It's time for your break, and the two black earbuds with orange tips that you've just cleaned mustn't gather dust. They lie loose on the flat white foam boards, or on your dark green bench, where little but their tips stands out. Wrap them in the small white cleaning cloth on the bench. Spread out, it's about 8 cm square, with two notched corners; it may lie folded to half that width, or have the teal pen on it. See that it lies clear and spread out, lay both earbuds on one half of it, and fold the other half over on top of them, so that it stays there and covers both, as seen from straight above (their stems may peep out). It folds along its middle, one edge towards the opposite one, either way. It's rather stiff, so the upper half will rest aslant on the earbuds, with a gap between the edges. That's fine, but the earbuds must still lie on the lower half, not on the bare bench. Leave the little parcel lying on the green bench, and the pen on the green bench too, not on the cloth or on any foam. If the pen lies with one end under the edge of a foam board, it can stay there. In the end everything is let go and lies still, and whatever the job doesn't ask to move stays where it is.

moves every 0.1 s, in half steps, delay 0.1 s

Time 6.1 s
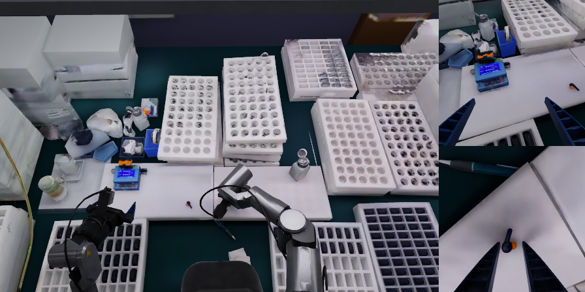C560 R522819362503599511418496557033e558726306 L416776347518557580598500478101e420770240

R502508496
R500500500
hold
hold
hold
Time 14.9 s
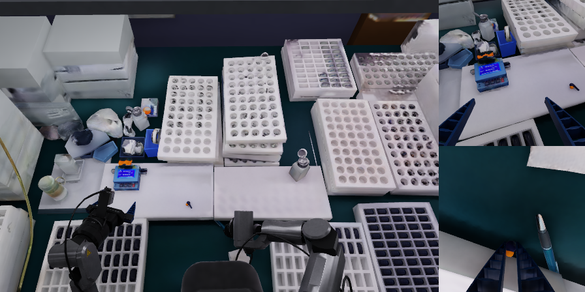C560 R525832341499595532411513456014e580729300 L416776347518557580598500478101e420770240

R517496480495480497500
R518500487493468496500
R515496497493466496500
R516496495493466496500
R516494499495466497500
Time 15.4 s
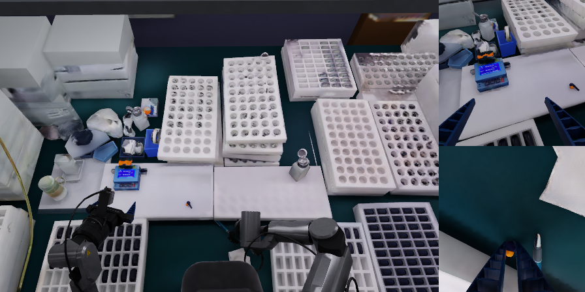C560 R527832336493597525425512435014e584725300 L416776347518557580598500478101e420770240

R517496498493466496500
R516496499493466496500
R516496499493466496500
R519496499493466496500e509496496
R516496499493466496500e509502496
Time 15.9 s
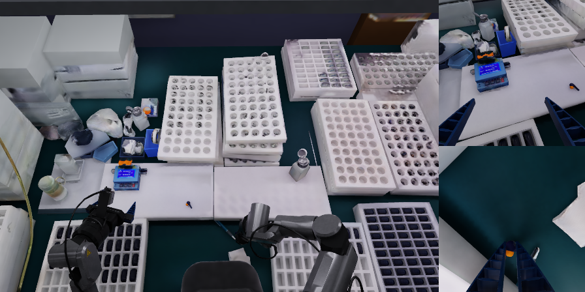C560 R530831333489598514453507412014e585720301 L416776347518557580598500478101e420770240

R513498496493468496500
R513498496493468496500
R513500498495474497500
R511506501496482498500
R504504500498490499514
